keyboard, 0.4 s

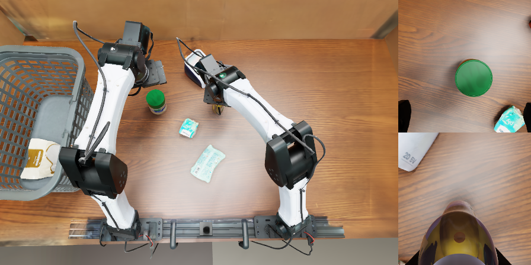R 77 787 402, 9 94 34, 98 -2 -19, 38. L -170 681 407, -7 94 34, 97 -2 26, 89. Camera 896, 0 95 33, 100 0 0

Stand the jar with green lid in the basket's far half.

R> f1 x7 L> d7 f32 w4 k1 e1 x1
